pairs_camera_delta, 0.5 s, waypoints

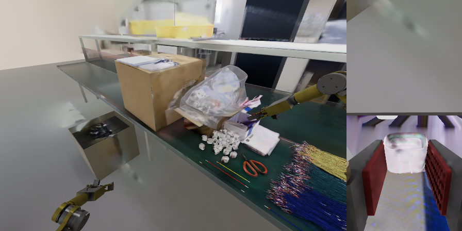R 428 7 763, -36 34 87, -78 39 -48, 28. L -415 420 865, 0 18 98, 100 -4 1, 83. Base. Camera 533, -1 -85 -53

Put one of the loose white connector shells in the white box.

R: position x=-7 y=+12 z=+13 rotation rx=-4.2 ry=-0.9 rz=-1.4 grip=-4 | L: position x=+0 y=+0 z=+0 | base forward=+0 left=+0 turn_left=+0.0
